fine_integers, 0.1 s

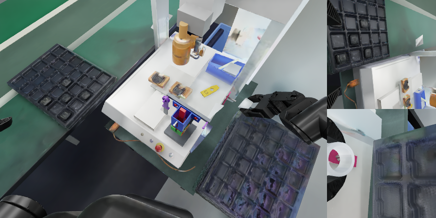R 589 -274 44, 38 36 -85, -88 42 -22, 51. L 262 550 204, 71 -38 -58, -47 -88 1, 94. Camera 160 -9 711, 42 12 -90, 26 -96 0
58859,-27382,4408,-14443,21538,1222,5130,26194,55026,20391,25358,-6266,12955,9440

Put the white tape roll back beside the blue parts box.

61296,-27084,1033,-15445,21071,794,4148,26194,55026,20391,25358,-6266,12955,9440
